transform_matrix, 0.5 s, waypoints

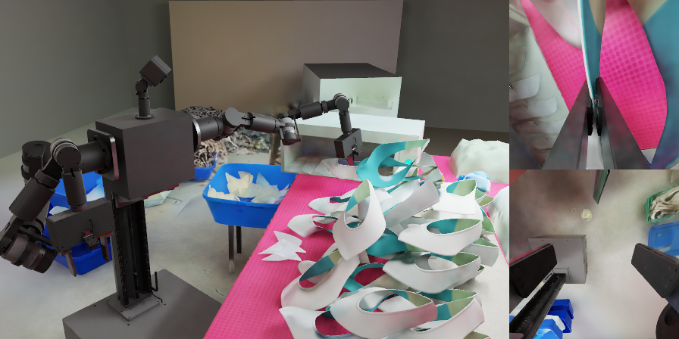R 371 -405 180, 3 3 -100, 0 -100 -3, 86. L 403 872 130, 13 18 -97, 2 -98 -18, 2. Base. Head 46 46. Camera 1405 -866 827, -64 69 -34, 73 68 0
right matrix: 0.999 -0.001 0.033 0.371 -0.002 -0.999 0.033 -0.405 0.033 -0.034 -0.999 0.180; gripper: 0.086
left matrix: 0.991 0.019 0.133 0.403 -0.006 -0.983 0.182 0.872 0.134 -0.181 -0.974 0.130; gripper: 0.002
base: 0.000 0.000 0.000
head: 0.797 0.797

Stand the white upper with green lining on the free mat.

right matrix: 0.999 0.000 0.034 0.371 -0.002 -0.999 0.034 -0.405 0.034 -0.034 -0.999 0.180
left matrix: 0.858 -0.466 0.216 0.403 -0.495 -0.863 0.102 0.856 0.139 -0.195 -0.971 0.139; gripper: 0.000
base: 0.000 0.000 -0.001
head: 0.796 0.797
